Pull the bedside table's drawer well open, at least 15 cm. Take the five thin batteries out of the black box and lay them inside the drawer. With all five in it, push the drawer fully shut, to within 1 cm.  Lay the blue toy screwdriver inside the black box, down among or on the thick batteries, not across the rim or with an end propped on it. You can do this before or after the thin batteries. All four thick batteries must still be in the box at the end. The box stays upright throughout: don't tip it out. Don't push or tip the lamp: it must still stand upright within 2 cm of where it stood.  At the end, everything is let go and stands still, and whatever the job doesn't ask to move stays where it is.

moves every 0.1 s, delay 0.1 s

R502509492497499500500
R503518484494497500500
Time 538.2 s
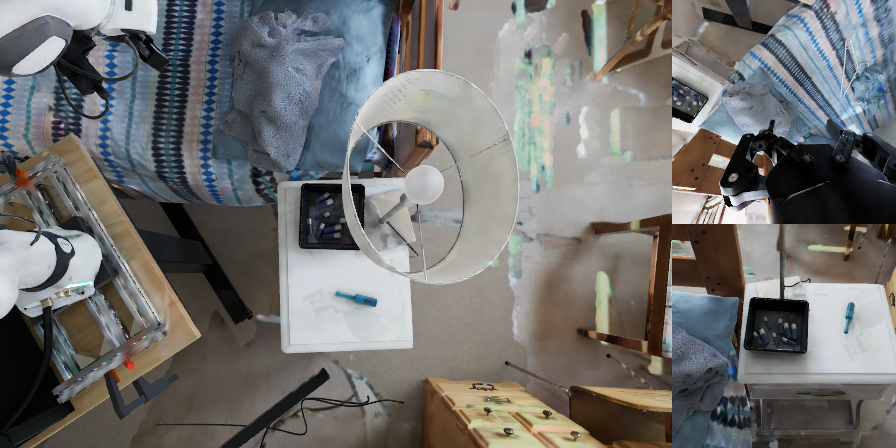C584 R413678352497596526435478573088e339579250

R505528475491495500500
R508534467489494500500
R510536464488493500500
R511536463487493500500
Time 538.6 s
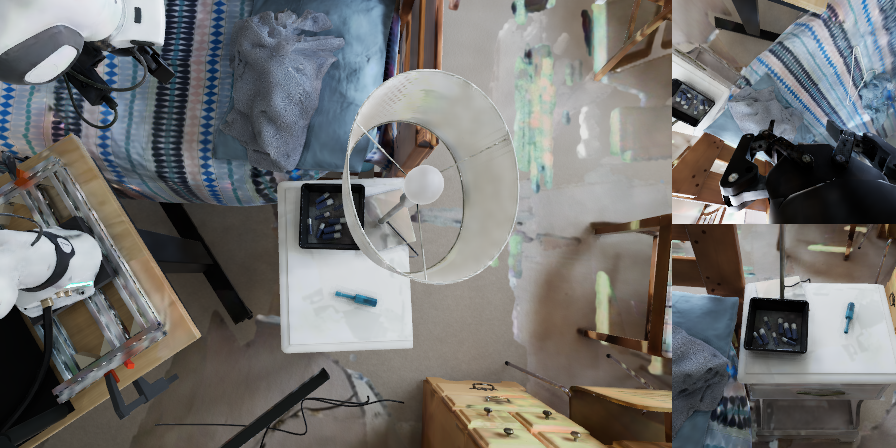C584 R413687345495598518433484572088e341579252

R510536462487492500500
R510536462486492500500
R507526471489493500500
R507526471489493500500
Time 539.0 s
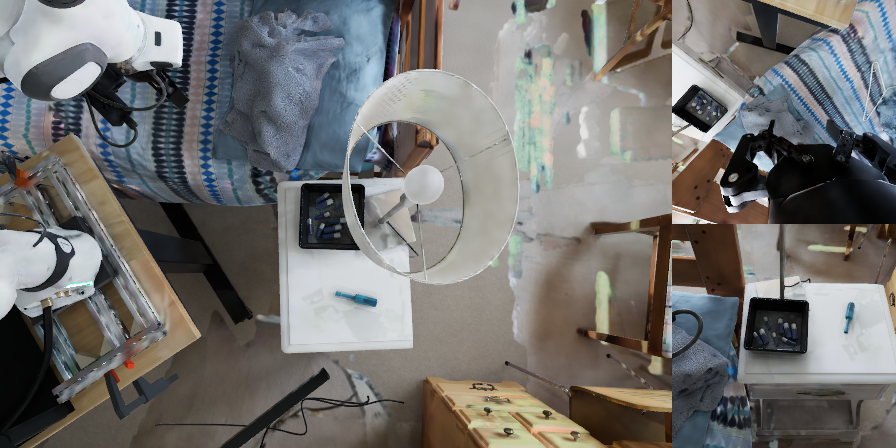C584 R415698336495600505428493569088e344579256

R508527469489493500500
R509532465488492500500
R508525471490494500500
R509527471490494500500
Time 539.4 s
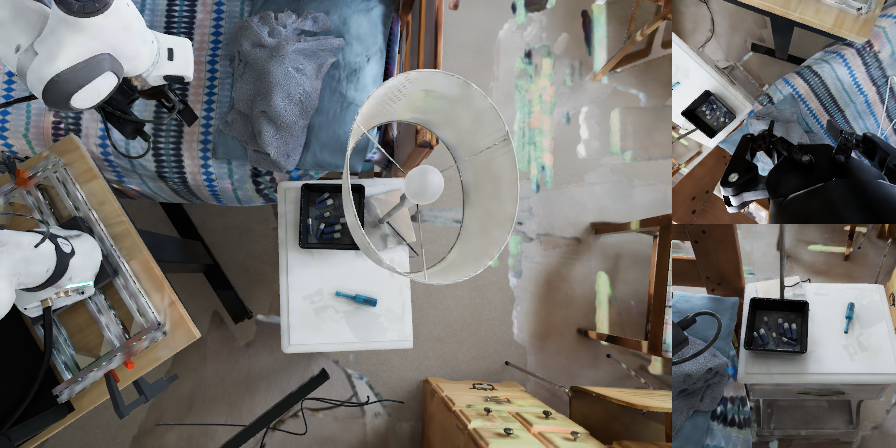C584 R416706327494600494425500566088e348579259

R510528471489493499500
R511533467488492499500
R509526474491494499500
R509528475491495499500
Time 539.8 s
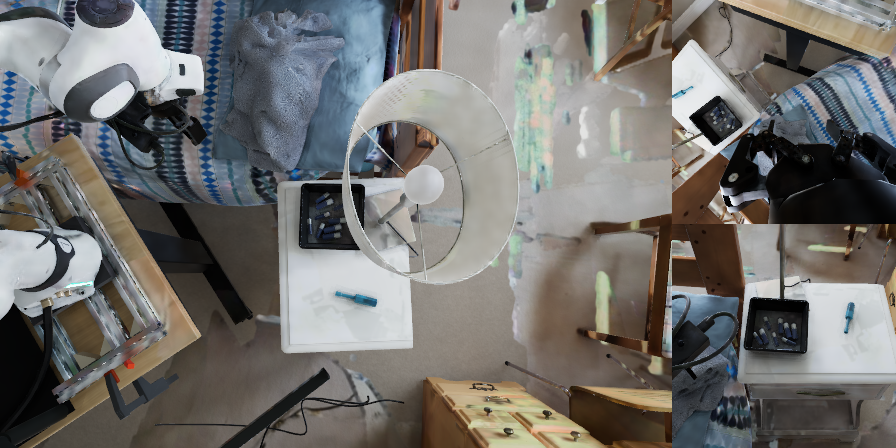C584 R418715319494598483420506560088e353580262

R510530473490494499500
R511533469488494499500
R510527476491496499500
R510529476491496498500
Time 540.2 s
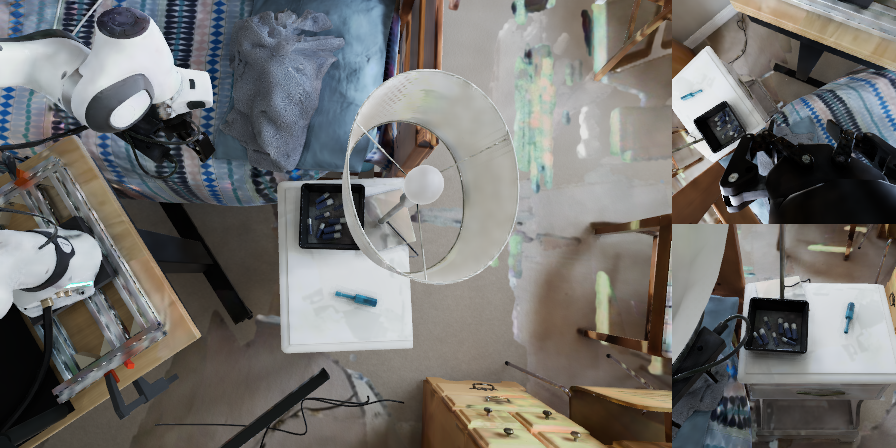C584 R419722312495596473417511555088e358581266

R511530474490496498500
R512534469489495498500
R510528476491496498500
R511530476492496498500
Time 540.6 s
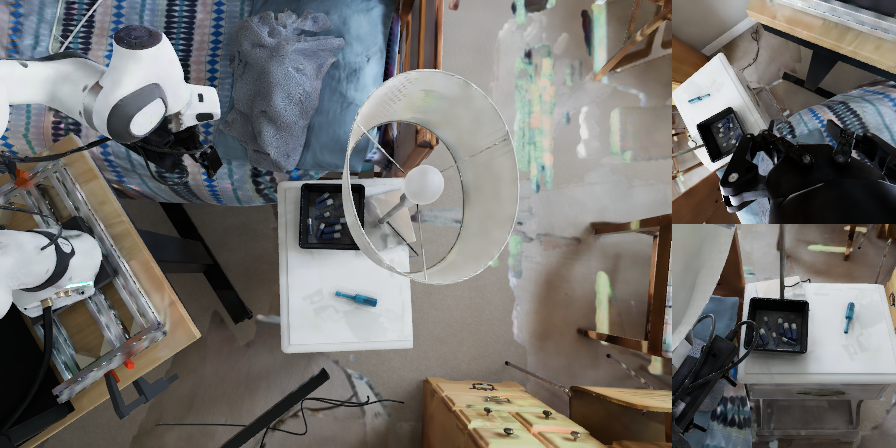C584 R420731304497593463414517548088e365583270

R512531475491495497500
R514534472490495497500
R512528478492496497500
R513531479493496496500
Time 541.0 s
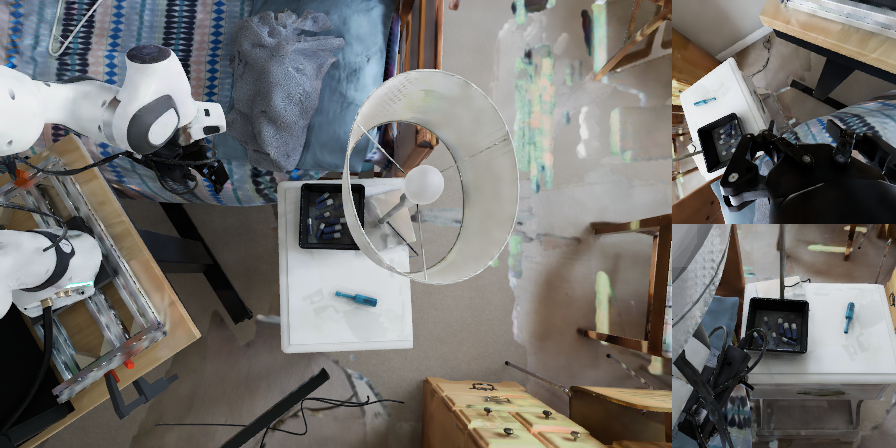C584 R422739295500589454412522542088e372586274

R516533480492495495500
R518536477491495494500
R515530484493496495500
R516533485494495493500
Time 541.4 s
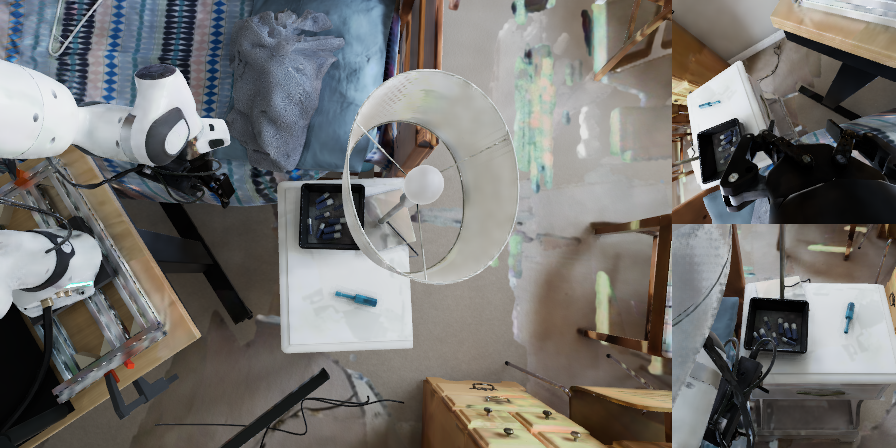C584 R424750287506584446410528534088e380592279

R518535485494494491500
R519539482493493490500
R516532486495495492500
R517534487496495491500
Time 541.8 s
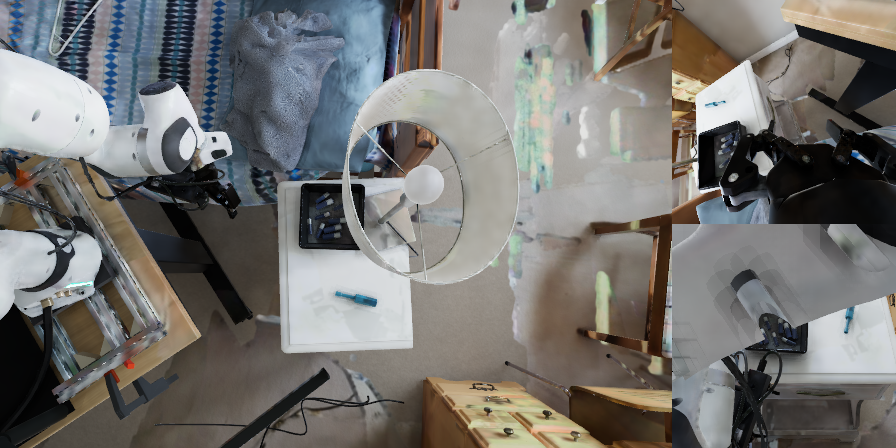C584 R426758281514580442411536527088e386597285

R521536487496494488500
R523540484496493486500
R518534488497494489500
R518537489497494488500
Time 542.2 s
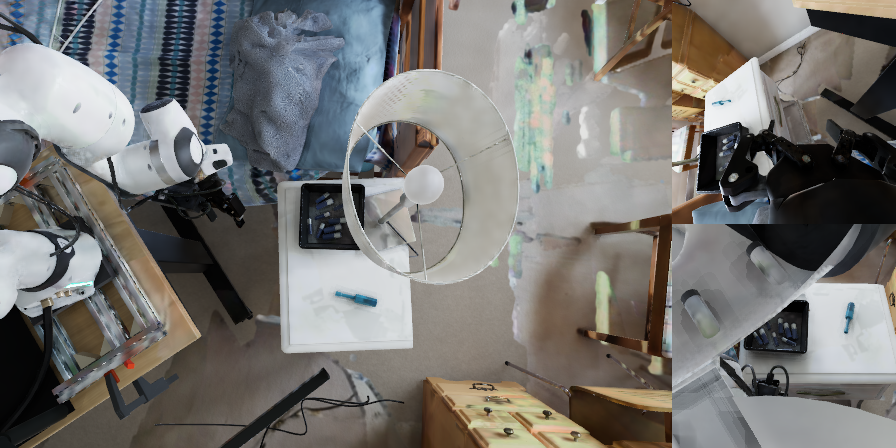C584 R430767276525575439413545520088e391606292

R521539490498493486500
R524542489498492484500
R525546488498491483500
R526548488499490481500
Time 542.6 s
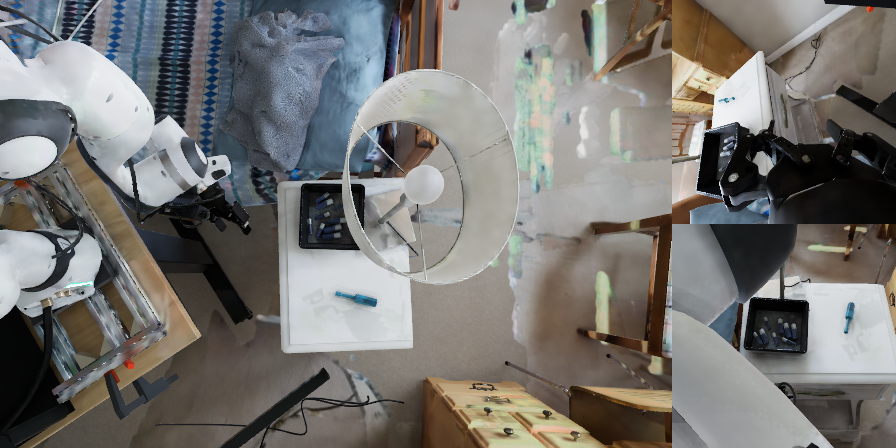C584 R434777271538570439418556513088e394617301

R525543490499491482500
R526542491499491481500
R526539493500491481500
R526536495501491482500
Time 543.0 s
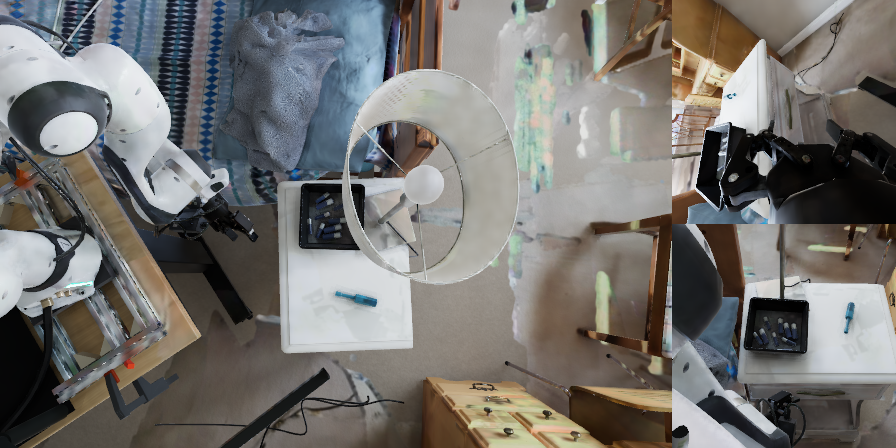C584 R438789267553561442428569506088e396633311

R521526497501493486500
R519522498501493488500
R518518499501494489500
R517515500501494490500
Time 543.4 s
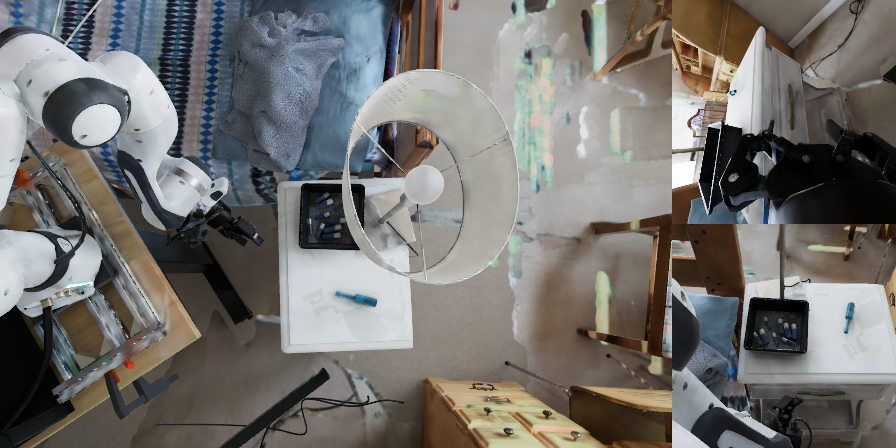C584 R442797265564554445437577502088e395646316

R515514500501495491500
R514512500501495492500
R513511500501495493500
R512510501501496493500
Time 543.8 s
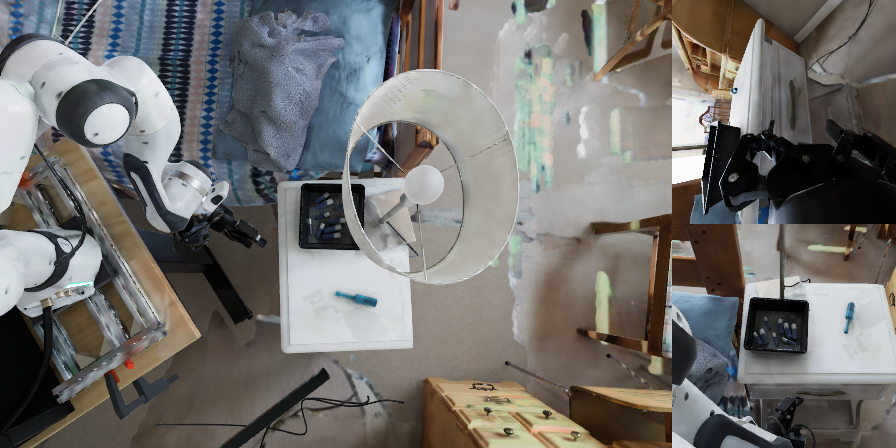C584 R444801264569549448442582500088e394653318

R511510501501496493500
R511509501501496494500
R509507502501496495500
R507504502501497496500
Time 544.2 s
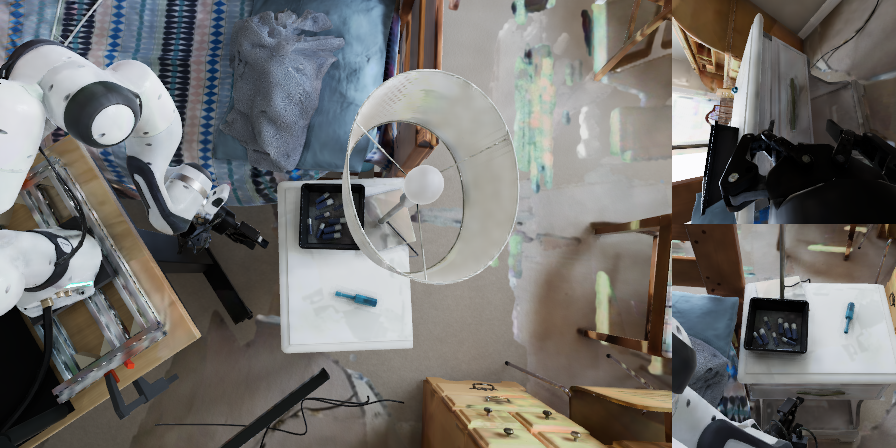C584 R446804263573546449446584499088e394657319

R507502503501497497500
R506500503501498498500
R506500503501498498500
R506499503500498498500
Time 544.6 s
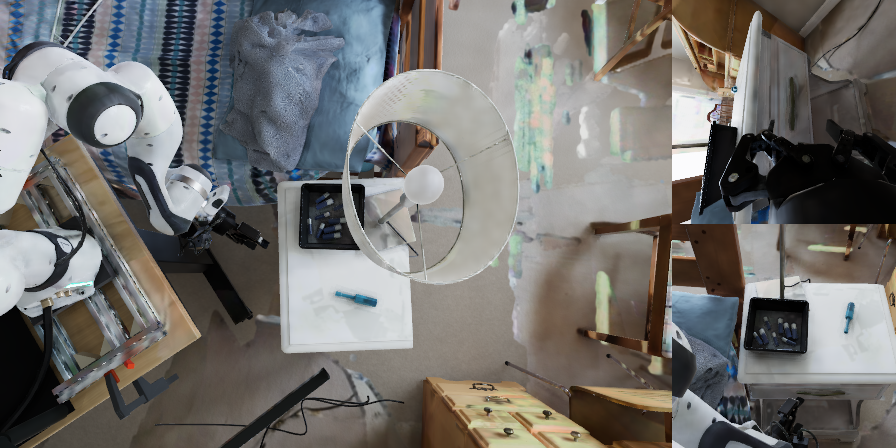C584 R446805264574546450447585499088e394659319

R505500502
R503500501
hold
hold
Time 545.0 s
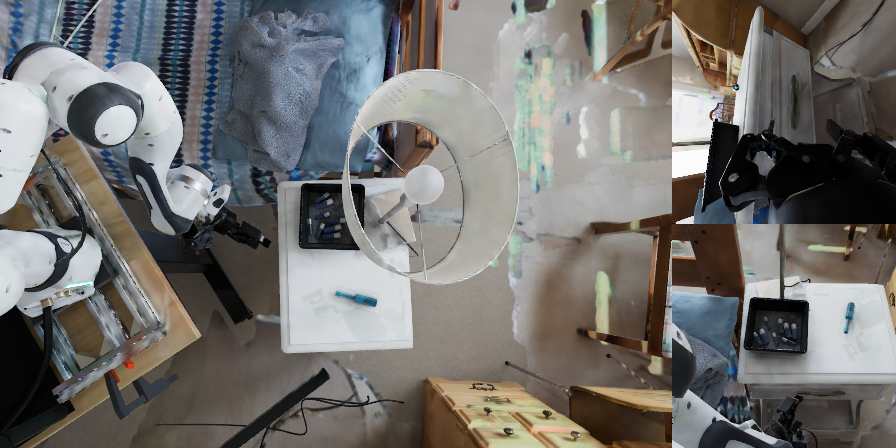C584 R447805264575545451448585499088e394659319

hold
hold
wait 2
R505503496500500500460
R510506492500500500460
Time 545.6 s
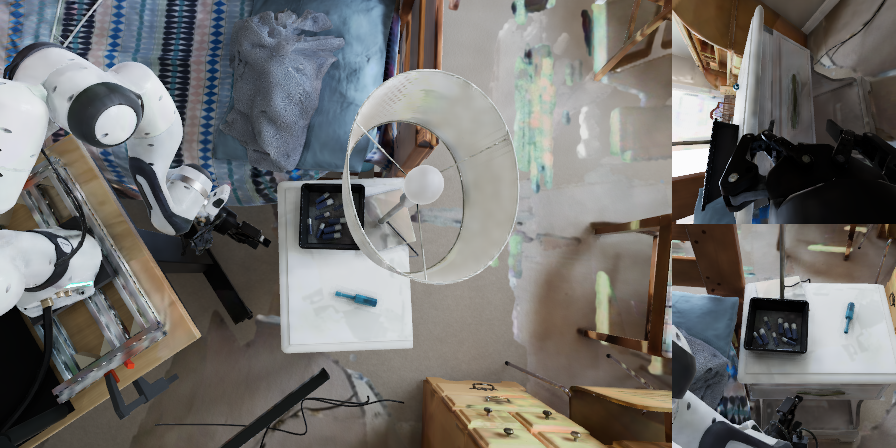C584 R447805264575544451448586498087e393660319

R518512485500500500460
R521517482501501500460
R518518482501502501461
R516519483501503502470
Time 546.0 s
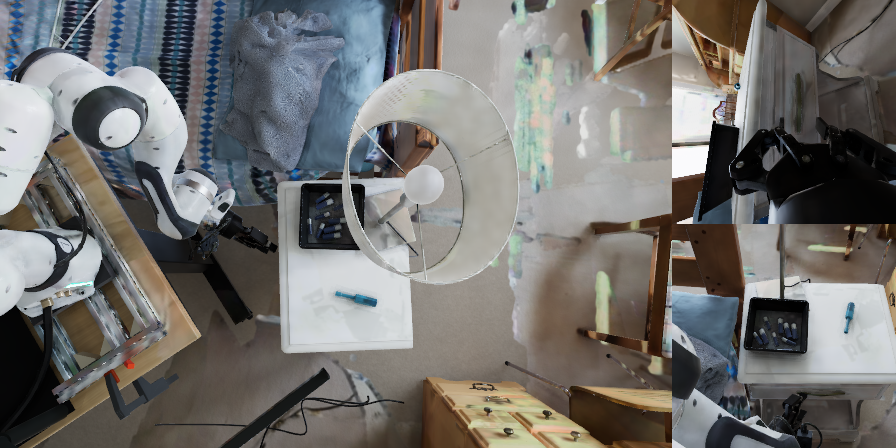C584 R452806261577542452450587497054e395663318

R514518486501503503479
R512516489501502503488
R510515491501502503500
R507513492501502504500
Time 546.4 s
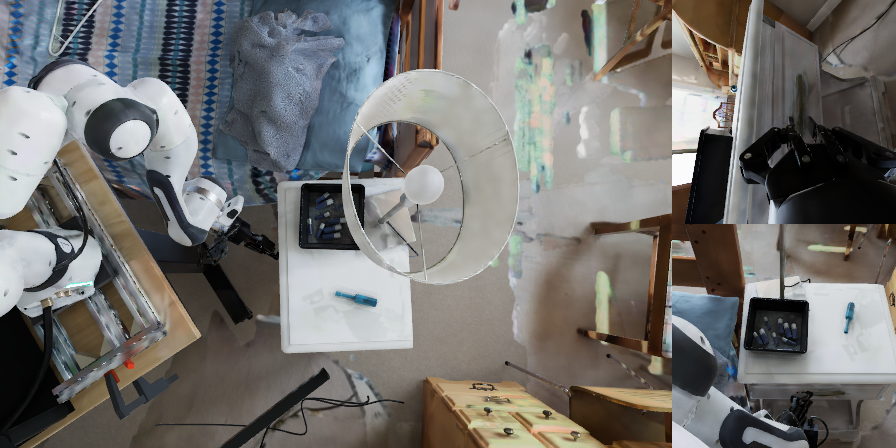C584 R458809257577541452451587497028e397667315

R505512493501502504500
R505511493501502504500
R505511493501502504500e514502486
R505511492501502504500e515502485
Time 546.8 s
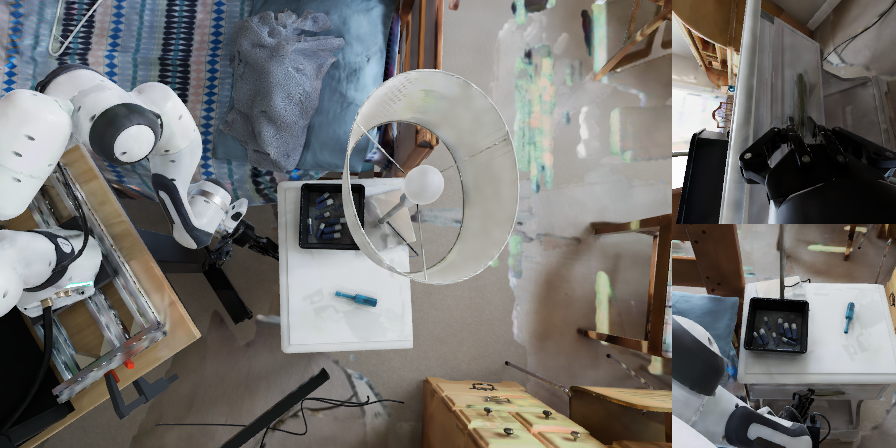C584 R460811256577542452451587497028e399669314

R503510493501503504500
R502508495501503503500
R502507498501502503500
R502506499
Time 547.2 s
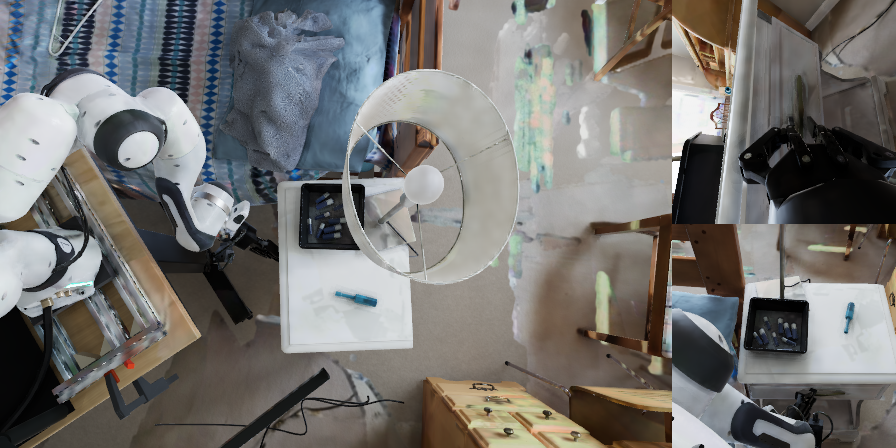C584 R460812255576543452450587498028e400669313

R502506499500501503472
R502506499500501502472
R502505499500502502474
R500504499500501502484
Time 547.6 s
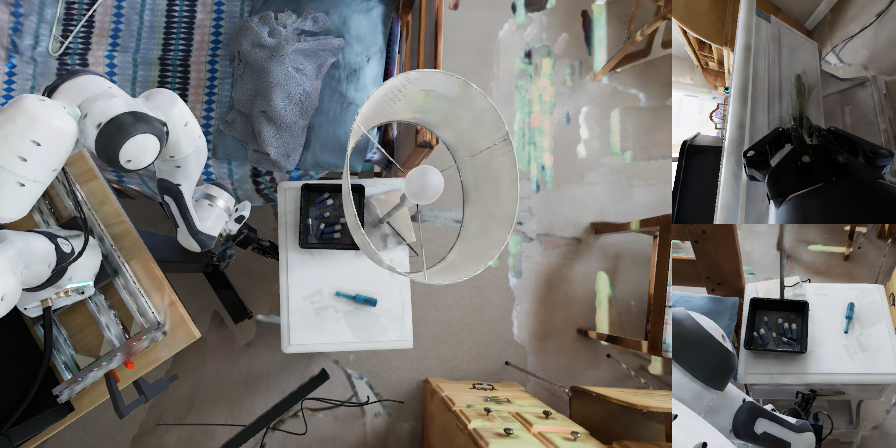C584 R460813255576544452449586499011e401669312

R501501499499501501490
R501501499499501501490
R501501499499501501490
R501501499
R501501499
R501501499
R501501499
R501501499
R501501499
R501501499
R501501499
R501501499
R501501499
R501501499
R501501499
R501501499
R501501499
R501501499
R501501499
R501501499
R495501499499501505490
R488501499499501509490
R475501498498501516490
R462501498497501522490
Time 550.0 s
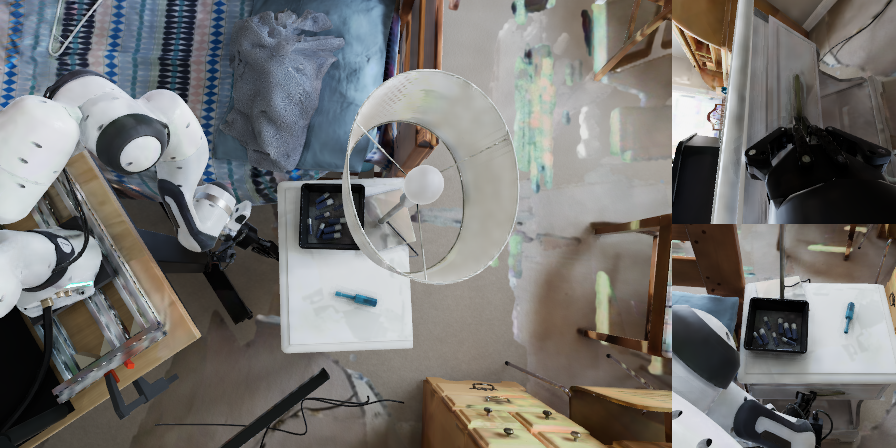C584 R460813255574546451447585498011e402667311

R449501498497502527490
R436501497497502530490
R427502497497502531490
R422502497498502530490
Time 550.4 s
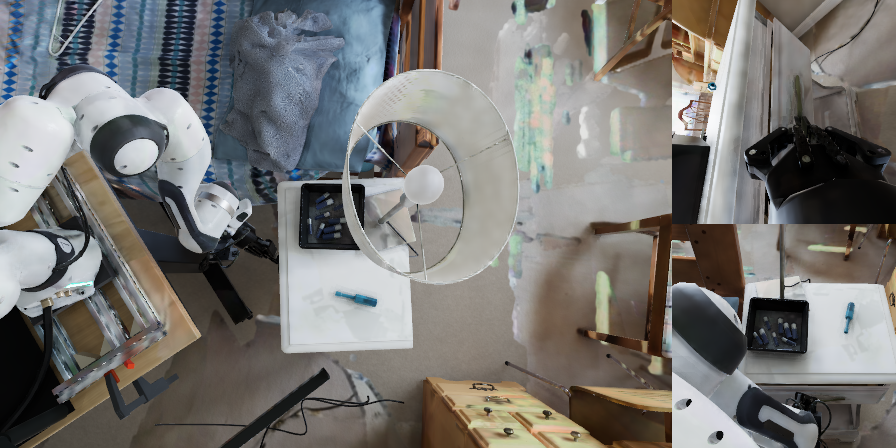C584 R453813254563559449430571496010e404661309

R431502497498502525491
R430502497499502519491
R428502497499502515491
R425502497499502512491
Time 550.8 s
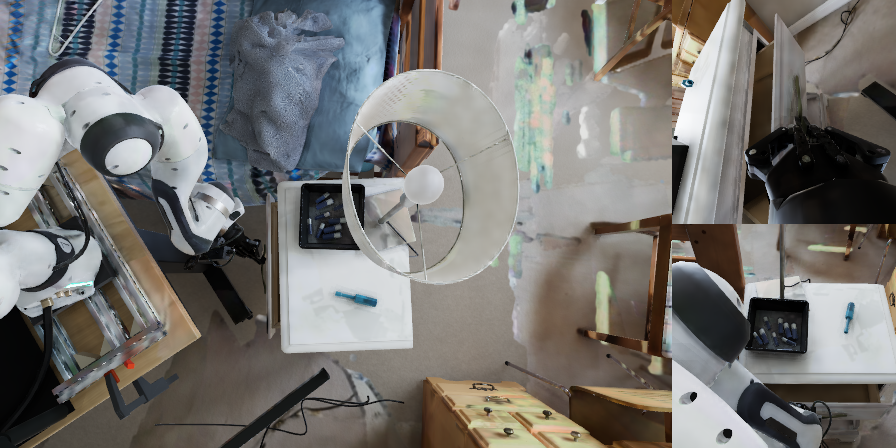C584 R440812254552568448419559497009e404656309

R424502497499502510491
R428502497499501508491e491498509
R435502497499501506492e490500510
R443502497499501504492
